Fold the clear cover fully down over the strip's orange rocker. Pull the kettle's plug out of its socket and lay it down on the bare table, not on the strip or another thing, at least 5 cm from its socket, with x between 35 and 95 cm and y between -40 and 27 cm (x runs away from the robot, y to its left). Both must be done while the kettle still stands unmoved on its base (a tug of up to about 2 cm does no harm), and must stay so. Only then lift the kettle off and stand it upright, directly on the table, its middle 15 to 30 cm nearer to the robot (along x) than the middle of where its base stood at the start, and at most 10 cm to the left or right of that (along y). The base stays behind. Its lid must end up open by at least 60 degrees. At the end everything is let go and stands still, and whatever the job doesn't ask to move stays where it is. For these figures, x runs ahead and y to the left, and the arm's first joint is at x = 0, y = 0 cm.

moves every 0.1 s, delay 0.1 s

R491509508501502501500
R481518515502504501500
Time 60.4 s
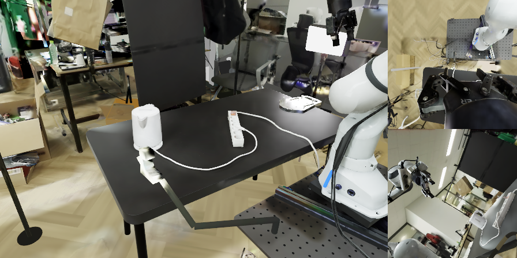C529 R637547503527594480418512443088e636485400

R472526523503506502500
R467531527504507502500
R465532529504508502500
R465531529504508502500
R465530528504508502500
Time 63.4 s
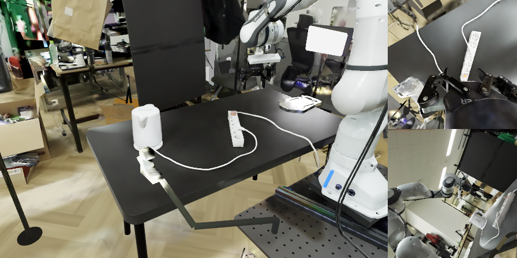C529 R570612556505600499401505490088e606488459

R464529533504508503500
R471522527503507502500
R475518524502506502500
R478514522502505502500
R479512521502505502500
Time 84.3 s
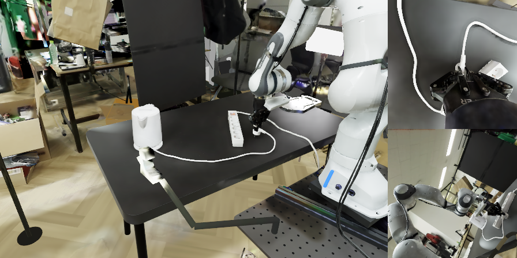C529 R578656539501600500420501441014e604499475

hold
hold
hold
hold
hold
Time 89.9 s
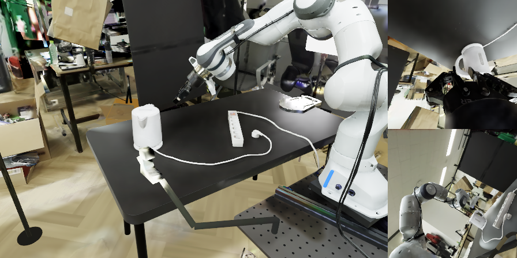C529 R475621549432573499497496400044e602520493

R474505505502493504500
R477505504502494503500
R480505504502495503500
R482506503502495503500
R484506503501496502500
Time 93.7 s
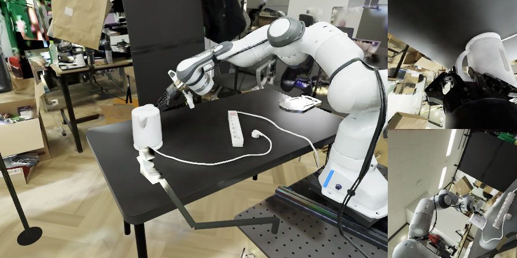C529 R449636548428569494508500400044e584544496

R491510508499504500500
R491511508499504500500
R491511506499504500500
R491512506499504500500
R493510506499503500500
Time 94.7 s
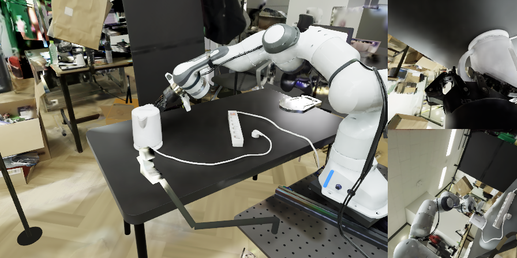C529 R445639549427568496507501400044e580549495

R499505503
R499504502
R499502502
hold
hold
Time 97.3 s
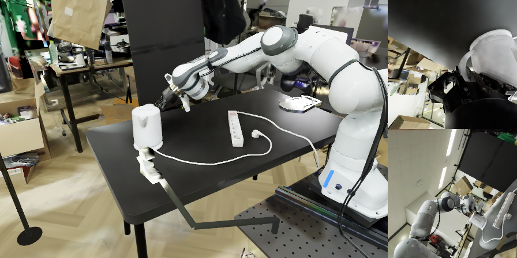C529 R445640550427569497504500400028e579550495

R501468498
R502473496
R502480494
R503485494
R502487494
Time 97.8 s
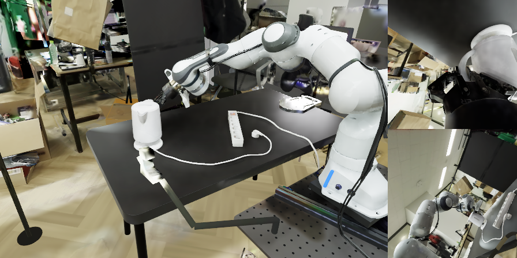C529 R444635551427568498504502400028e580547494

R502486495
R502486496
R501489496
R501493497
R500498497
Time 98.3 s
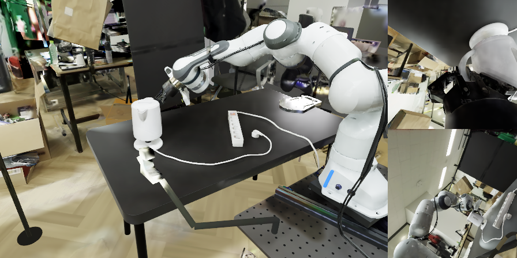C529 R445632551428569497504501400028e581544494

R499501498
R498502499
R498501500
R498500502
R498500502
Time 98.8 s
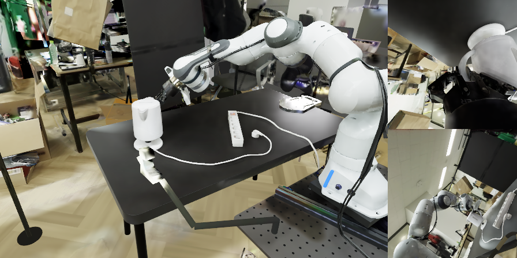C529 R445632550428569497505500400028e581543494

R498500502
R497500502
R497500502
R497500502
R503500488500501501490
R509500474500502501490
R515501462501503501490
R522501453501503500490
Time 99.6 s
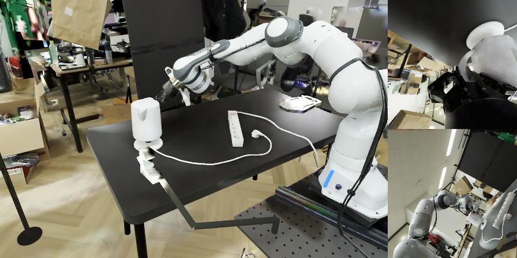C529 R445632547427568497503498400028e582542494

R528499449502503499490
R531497449502503498490
R533496449502503498490
R534496450502504497490
R534496450502504497490
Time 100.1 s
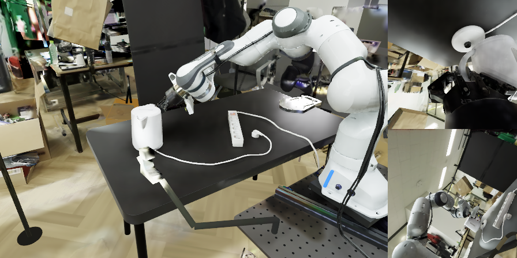C529 R450633530426567500499498400028e586535495

R534496451501504497490
R533496451501505498490
R533495452501505498490
R533495453501505498490
R532495453501505498490
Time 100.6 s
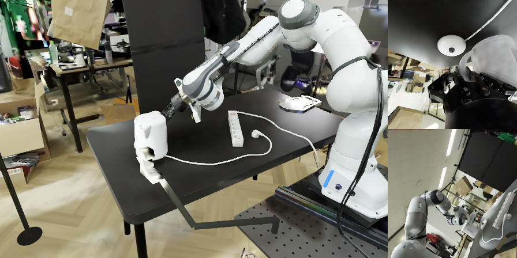C529 R458633513426568503495499400028e589528493

R530495456501506499490
R527500461501505499490
R524505467501505499490
R519506476501504499490
R513509486501503500490
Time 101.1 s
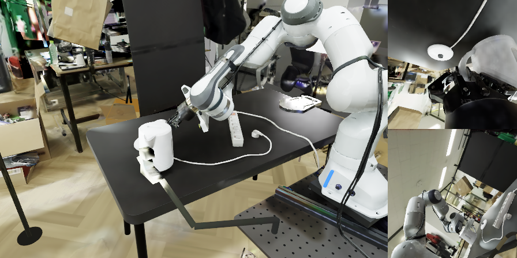C529 R466636497428569506491499400028e589525492

R507510494
R504512499501503501490
R502512501501503501490
R500512501502502502490
R498510500502501502490
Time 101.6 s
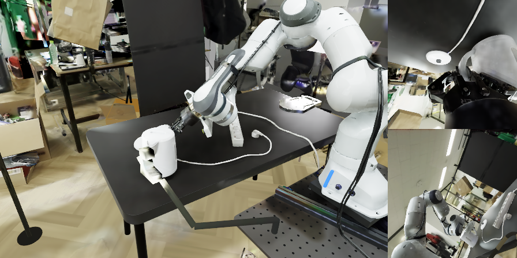C529 R469640494429570507489498401028e588527492

R496508501502501502490e491509499
R495508501502501502490e490508499
R494507503502501503490
R493504503502501503490
R493501503502501503490
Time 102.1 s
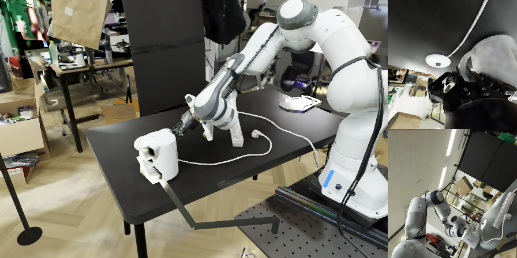C529 R470644494429570506489498401028e587529493

R494500503502501503490
R494498502502501503490
R494498502502501503490
R494498502502501503490
R495499501
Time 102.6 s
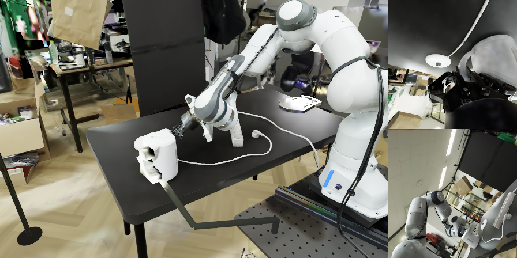C529 R469644494429570507489499401028e587530493

R496500501
R498500501
hold
hold
hold
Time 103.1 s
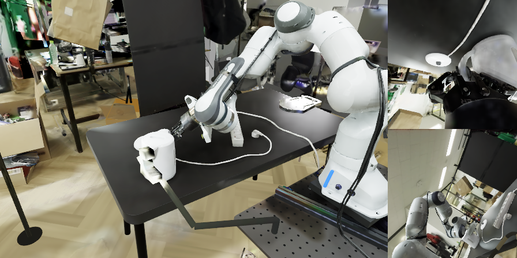C529 R468644494427568508488500401028e586531493

R501499500500500500520
R501500499500500500520
R501500499500500499520
R502502498500500499513
R503503498
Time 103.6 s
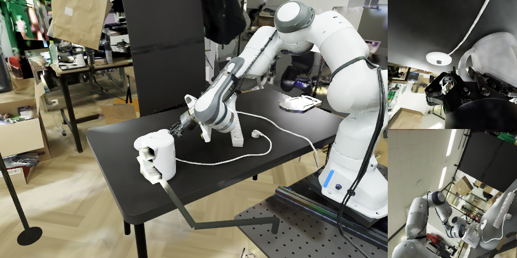C529 R467643495427567509488500401046e586531493

R503503498
R503503498
R503503498
R503503498
R503503498
R503503498
R503502498
R514491497
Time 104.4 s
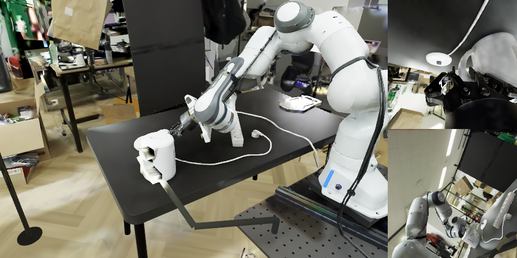C529 R468644495427568509487499401048e586530493

R525480497
R532468496500499497500
R536459496500500496500
R532456494498500489500
R527456490496501482500
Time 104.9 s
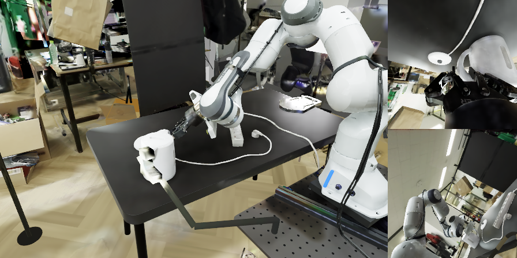C529 R474638493429570509487500401048e590522489

R520455487495501477500
R515450486496502476500
R508452486497503477500
R502456490499504484500
R498460487497505484500
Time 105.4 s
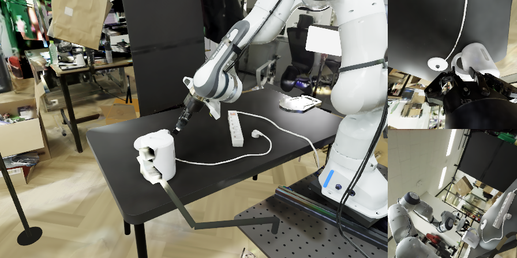C529 R480626488450587503489497401048e587497461

R493475479496505482500
R488487475495504479500
R486496478496503482500
R481502477497503482505
R479506478497503482505
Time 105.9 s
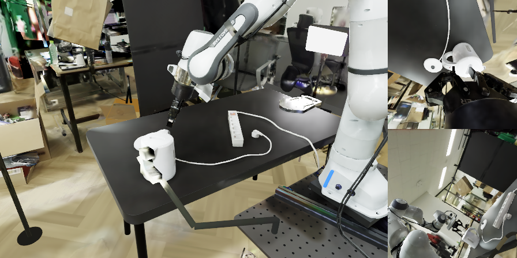C529 R476615476469595500485495401048e586489442

R476509479497503482500
R478512488498502486500
R479514493499502488500
R482515496500502489500
R484513497500502489500
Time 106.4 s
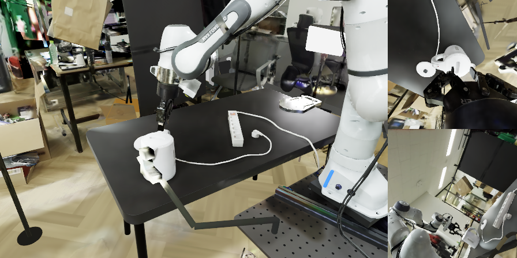C529 R470613465484599496482493402053e581492440

R485512497500502490500
R486511499501501491500
R488511502501501492500
R490512503501501493500
R491512504501501493500
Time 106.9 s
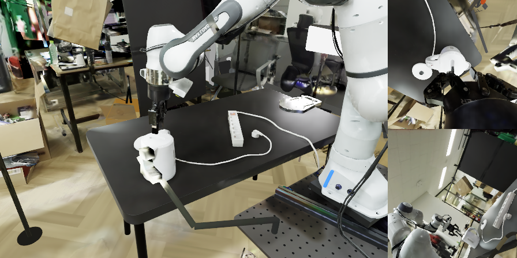C529 R466613460492600494481492402053e576495440

R491512504502501493500
R492511504502502493500
R493511506502502495500
R495511509502501496500
R497511511502501496500
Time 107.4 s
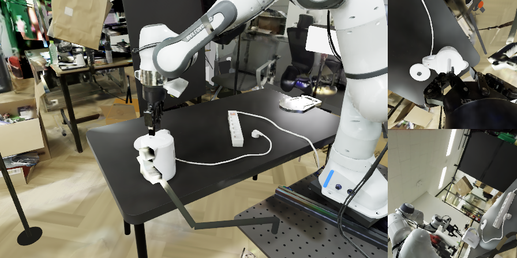C529 R464613458496600493481492402053e573497441

R498511511502501496500
R499511511502501496500
R498510509502501497500
R498507506
R498503503
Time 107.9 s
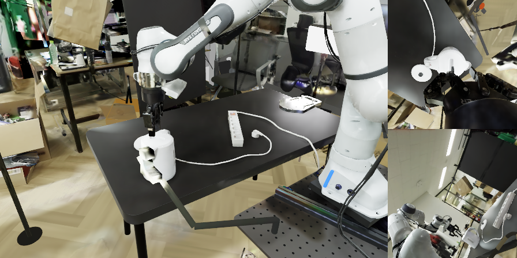C529 R464616460499600495480495402053e571499441

hold
R501498500
R502497500
R502498499
R502498499
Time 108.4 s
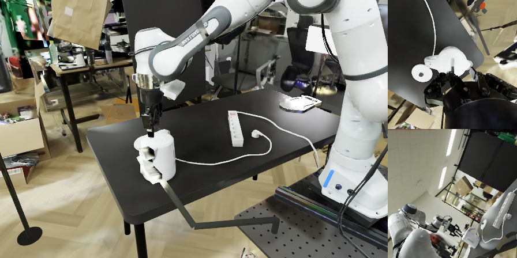C529 R463616461500600495479495402053e570500442

R502498499
R502498499
R502498499
R502498499
R502499499
R502499499
R502500499
R502500499
R502500499
R502501499
R502509500
R501516501500502500500
R500520502
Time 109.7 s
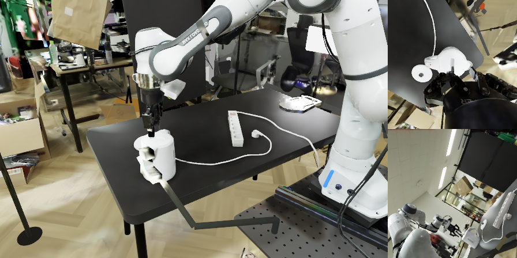C529 R464617461500600495479495402053e570500442

R497518502
R493519503
R492518503501502502500
R491518503501502503500
R491518503501502503500
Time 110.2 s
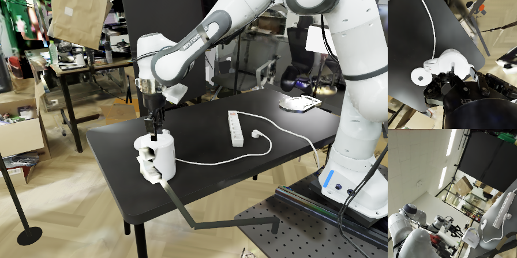C529 R466621461501600495478495403053e569501442

R491517502
R491517503
R491516503
R491513503
R491511503
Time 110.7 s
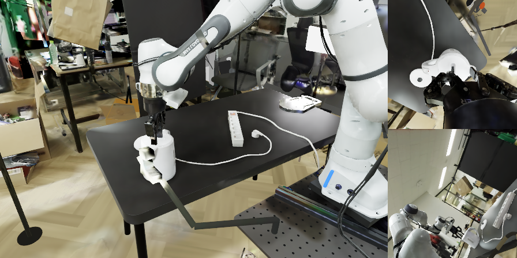C529 R466625461501600495477495403053e568502443

R492509503
R492507503
R492507503
R492507503
R493507502
